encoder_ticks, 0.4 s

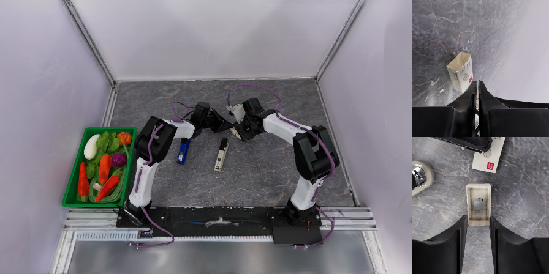R joints 24 105 68 -29 -7 -18, 354 -133 49, 34 30 -89, 69 -73 2, 27. L joints -31 129 76 19 24 -74, 424 -70 42, 44 -75 -50, 25 -43 87, 0. Camera -162 16 963, 49 3 -87, 0 -100 -3
2316,3237,2827,1718,1968,1841,27,1701,3518,2912,2265,2326,1209,0

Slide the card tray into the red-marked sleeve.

2319,3277,2848,1703,1976,1836,25,1701,3540,2900,2297,2326,1210,0
